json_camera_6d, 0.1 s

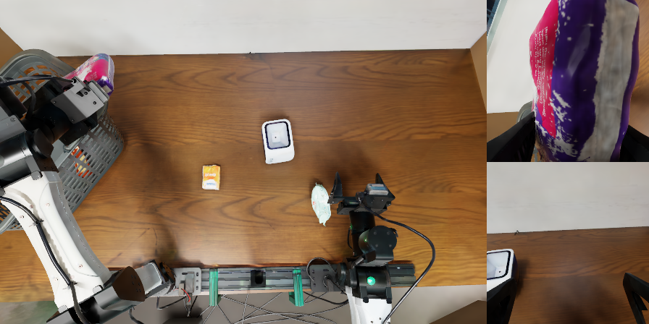R 288 40 786, 4 -92 40, 100 3 -4, 97. L -332 -129 631, 7 -56 82, 55 71 44, 59. Camera 944, 0 -32 -95
{"right": {"position": [0.288, 0.040, 0.786], "rotation": [-0.022, -0.401, -0.916, 0.999, 0.027, -0.036], "gripper": 0.097}, "left": {"position": [-0.332, -0.129, 0.631], "rotation": [0.833, -0.418, -0.362, 0.548, 0.711, 0.440], "gripper": 0.059}}

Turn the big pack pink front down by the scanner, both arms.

{"right": {"position": [0.272, 0.033, 0.787], "rotation": [-0.168, -0.392, -0.904, 0.984, -0.128, -0.127], "gripper": 0.097}, "left": {"position": [-0.274, -0.129, 0.647], "rotation": [0.868, -0.095, -0.487, 0.366, 0.786, 0.498], "gripper": 0.054}}
